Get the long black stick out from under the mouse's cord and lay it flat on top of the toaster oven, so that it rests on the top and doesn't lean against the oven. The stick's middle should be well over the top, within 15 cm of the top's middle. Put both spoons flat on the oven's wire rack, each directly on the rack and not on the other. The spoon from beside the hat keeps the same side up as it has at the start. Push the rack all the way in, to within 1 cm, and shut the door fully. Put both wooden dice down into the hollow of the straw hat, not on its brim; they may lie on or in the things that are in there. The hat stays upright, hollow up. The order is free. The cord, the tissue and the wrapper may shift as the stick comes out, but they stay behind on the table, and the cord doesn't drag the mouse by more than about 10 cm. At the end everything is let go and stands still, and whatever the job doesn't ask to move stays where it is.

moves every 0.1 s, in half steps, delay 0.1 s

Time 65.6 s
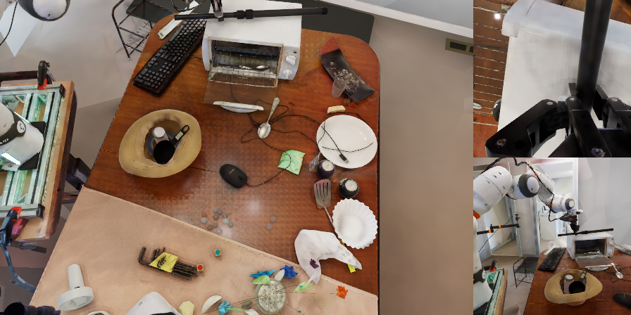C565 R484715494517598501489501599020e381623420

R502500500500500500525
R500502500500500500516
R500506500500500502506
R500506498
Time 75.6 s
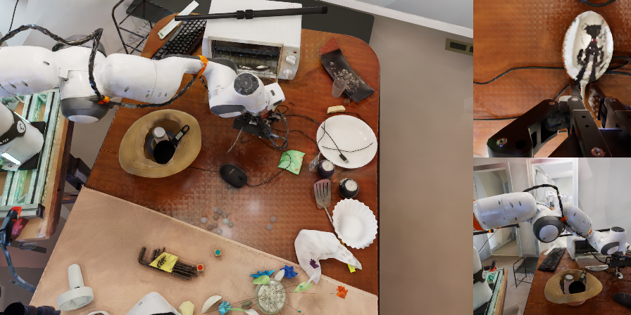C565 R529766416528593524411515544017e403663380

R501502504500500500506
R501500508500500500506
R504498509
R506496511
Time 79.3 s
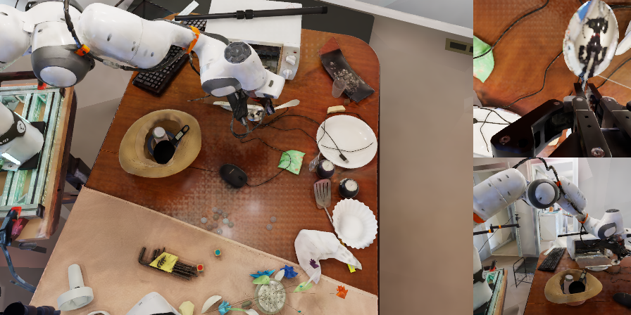C565 R529741411535593512468500595009e400635386

R469514498499502506491
R475510499
R484502499
R492496501
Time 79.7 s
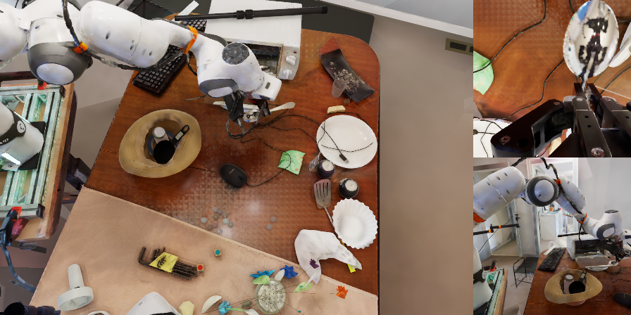C565 R525743410532594511469499595009e399633386

R498492502
R500496502
hold
hold
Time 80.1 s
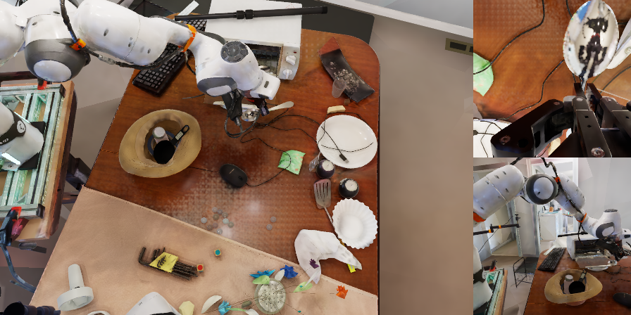C565 R524742411532594511469499595009e399631386

R504504499
R504502499
R504502501
R504502501
R504502501
R504502501
R504502501
R502504502
R502504502
R502504502
R502504502
hold
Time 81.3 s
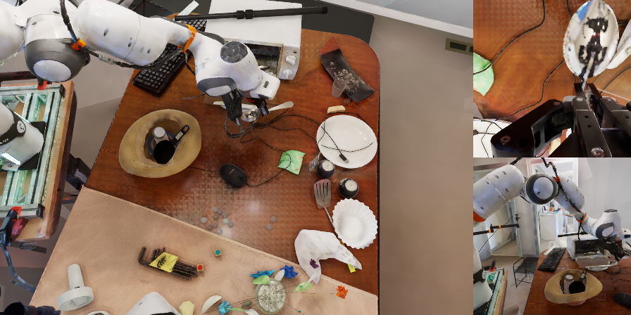C565 R524742410532594511469499595009e399631386

hold
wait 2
R504498499
R486496525504508497491
R466494549509518496491
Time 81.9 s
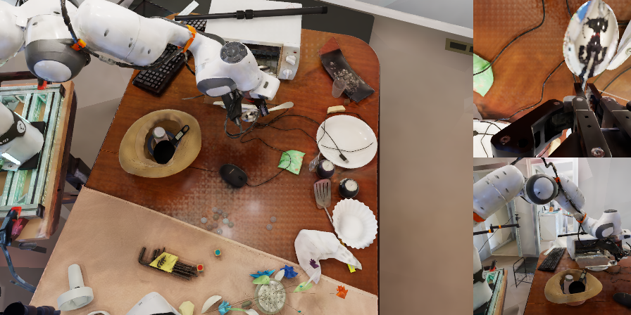C565 R524743411532594511469499595009e399631387

R451496564514524497491
R430494572516528499491
R421486568516530499491
R419480558514530499491
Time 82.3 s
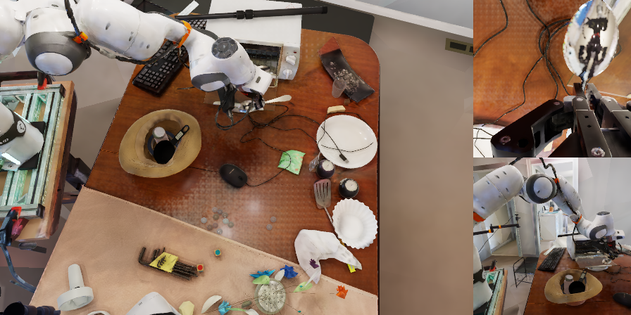C565 R522744420536592514478494597009e398631390

R415478557514532501491
R413478557514532501491
R415478555514532501491
R417482556513530502491
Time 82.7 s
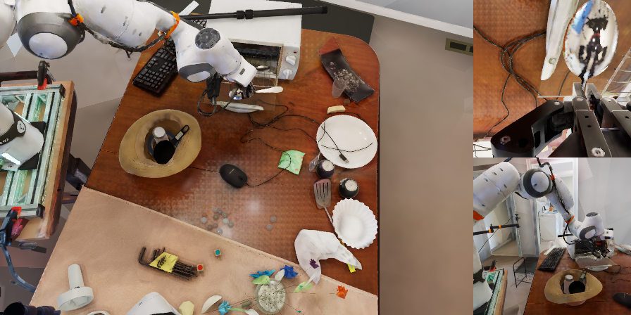C565 R513743433541590517494484599009e394625397

R419484558512530500491
R425484555512528500491
R441492556508520500491
R457500551507514503491
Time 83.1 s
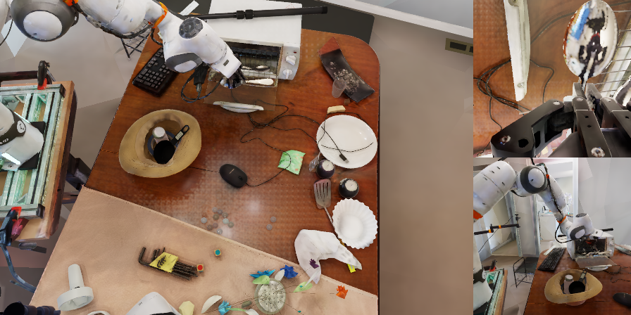C565 R504742444545588517508477597009e389621405

R472502544503510504491
R484502523502508502491
R491510516
R497516515
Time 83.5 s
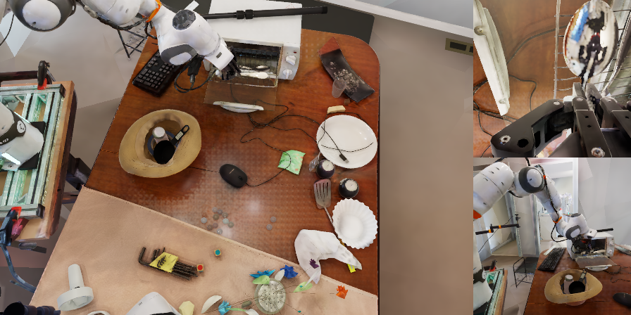C565 R500742452545587518512474596009e386621410

R501520514
R503520518
R505518517
R505518513
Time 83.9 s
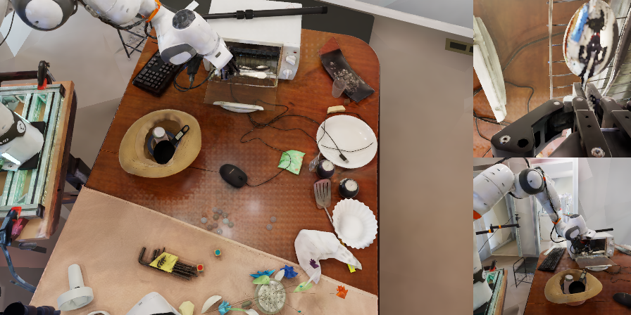C565 R500744454545588517513474596009e386622412

R505520507
R505522503
R504520501
R504514501
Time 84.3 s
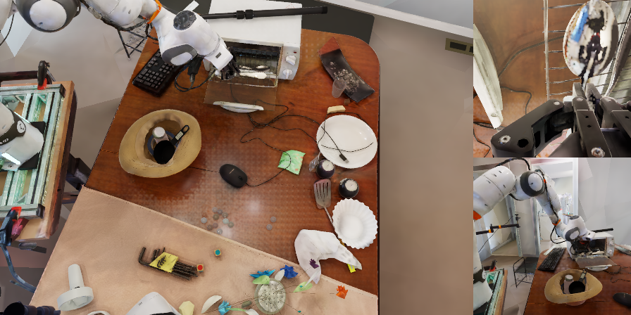C565 R500747455545588517513475596009e387625413

R502510502
R502508500
R502508500
R500508500
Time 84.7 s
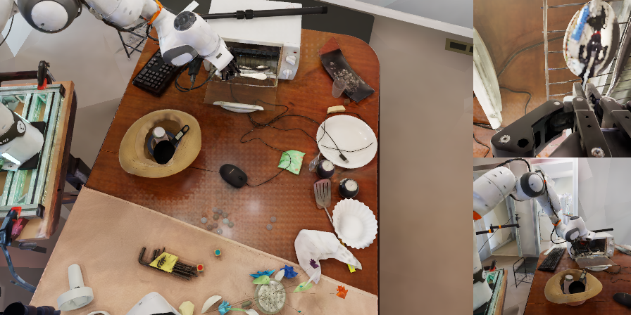C565 R500747455545588517513474596009e387625413

R500508500
R500506500
R498504498
hold
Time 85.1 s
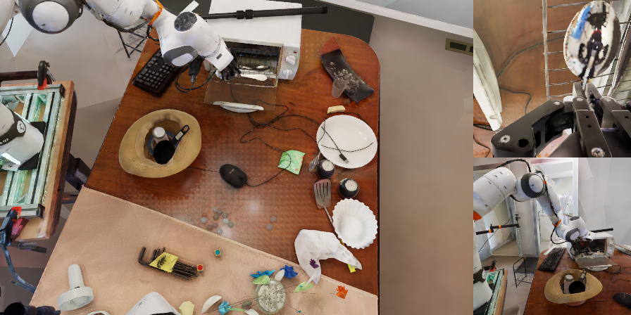C565 R501748456545587517513474596009e387626413

hold
hold
R498502498498498500515
R498502498498498500515
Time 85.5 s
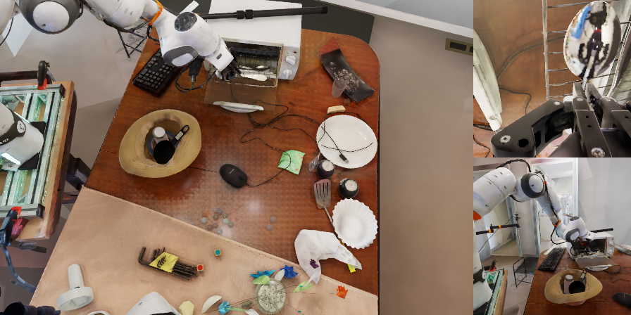C565 R501748456545587517513474596009e387626413

R498500498498500500515
R500496500500500500506
R500492502
R500492502
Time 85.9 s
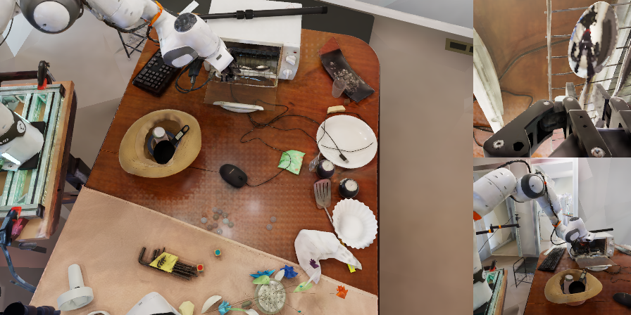C565 R500749455545588516513475596024e387627414

R500492502
R500492502
R500492502
R500494500
R498496500
R484472491
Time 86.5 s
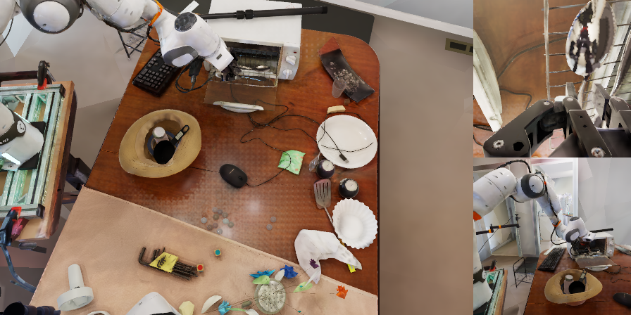C565 R501748455545588517513475596024e387626413

R470448481
R464440470496486501500
R460440463492472500500
R468460459487456498493
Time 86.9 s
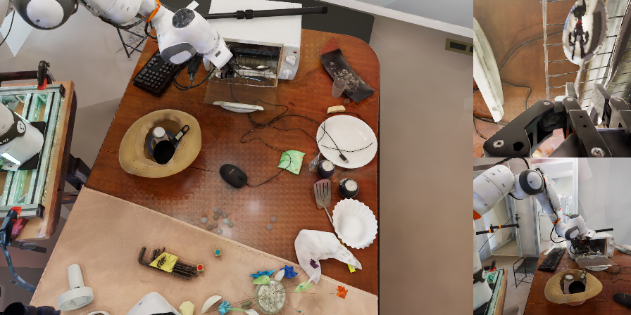C565 R500743454546587517512475596024e386622412

R478482459485446497493
R487498462485442495492
R494508467485440495500
R497510472484438493495
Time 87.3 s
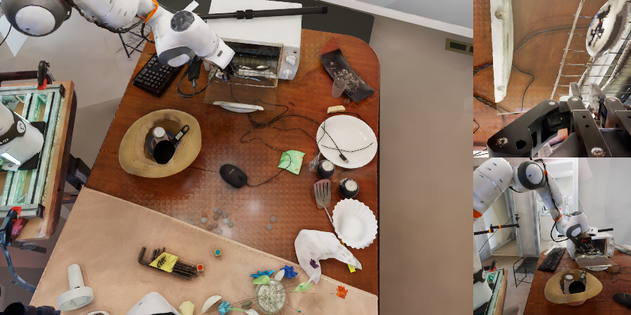C565 R498739449543588522490481598015e388617402

R498510476484438493500
R500514478485438495494
R502518479485438495500
R501516486489454496500
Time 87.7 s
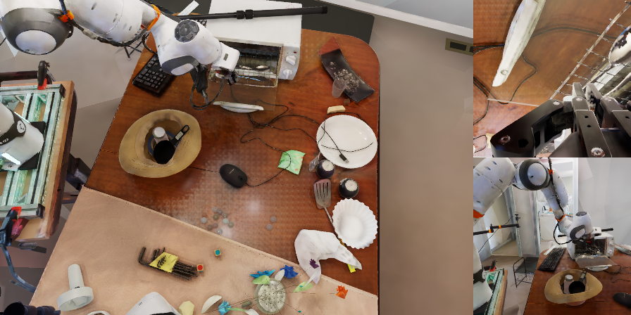C565 R499740445539588527463489592008e391617392

R506516489489458496500
R509516492489458498500
R509516494491458498500
R513514492491458498493
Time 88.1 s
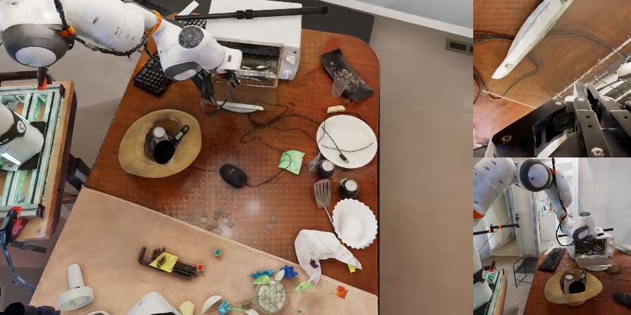C565 R498741442535589529446494584007e393618385

R516514487491458496493
R517516485491458496495
R515514491493468497500
R511512496498480498500
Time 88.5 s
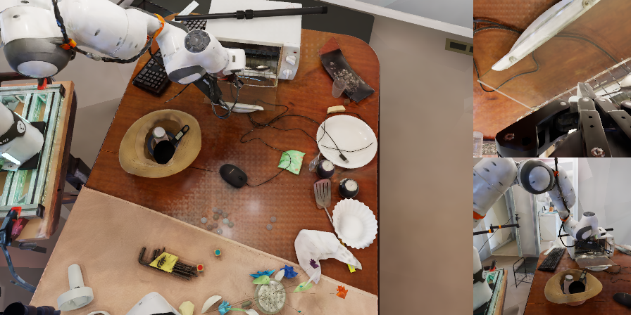C565 R499742440531590531432499573000e395619381

R511510502498486498500
R507508505500490498500
R507508505500492500500
R507508503500492500500
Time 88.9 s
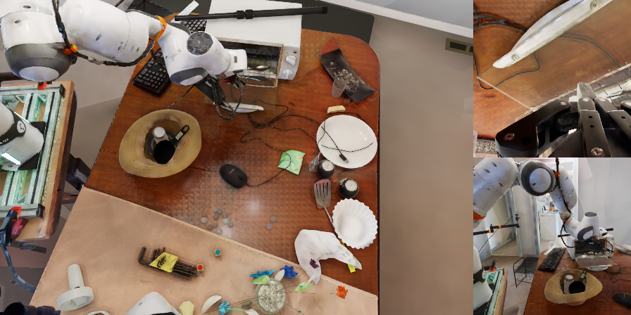C565 R500742440530590531429499570000e395620379

R508508500500494500500
R508506499
R504504499
hold
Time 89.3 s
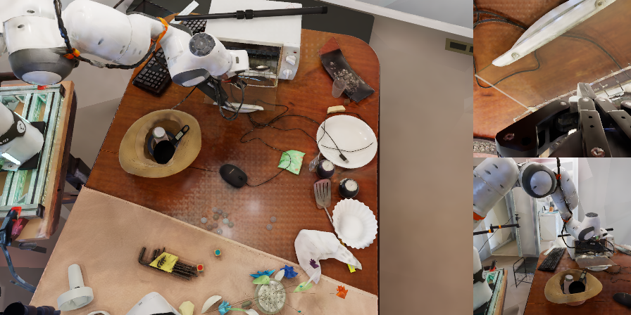C565 R501743440530590532427500568000e396622378

hold
R498498500
R498498500
hold
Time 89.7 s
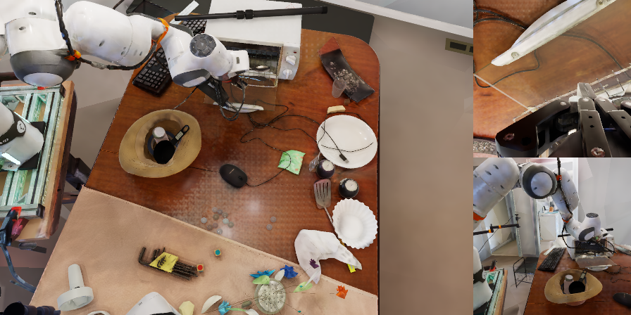C565 R501743440530590533427499568000e396623378

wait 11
R498524502503486495500
R497552507509474492500
R500568520512466490500
R506576531518468488500
R520554553520478486500
